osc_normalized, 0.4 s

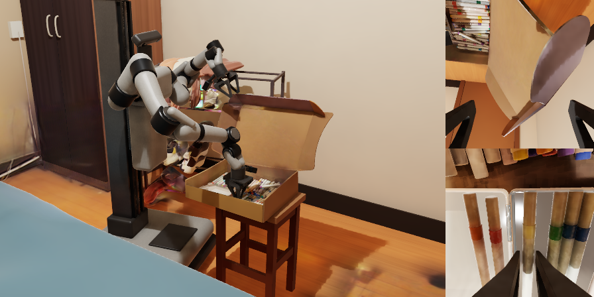R 403 -83 20, 0 4 -100, 96 -28 -1, 15. L 279 236 358, 57 -3 -82, 4 100 -1, 89. Camera 894 -1666 829, -31 89 -34, 94 33 0

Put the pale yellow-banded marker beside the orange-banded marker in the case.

[-0.004, 0.002, 0.000, 0.003, -0.003, -0.015, 0.96, 0.000, 0.000, 0.000, 0.000, 0.000, 0.000, -0.98]
